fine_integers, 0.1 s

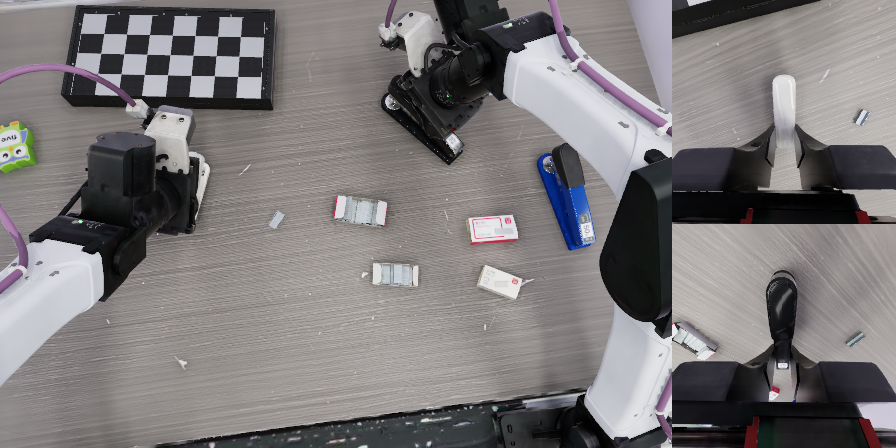R 447 -187 47, 28 21 -94, 61 -79 0, 24. L 372 187 37, 59 -19 -79, -30 -95 0, 28. Camera 120 11 733, 27 -5 -96, -12 -99 2
44657,-18744,4734,-28298,-9630,-5078,2354,37162,18652,3679,28454,-4368,9850,2798

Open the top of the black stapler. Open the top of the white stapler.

44657,-18744,4734,-28298,-9630,-5078,0,36901,18740,3509,28550,-4403,9609,0
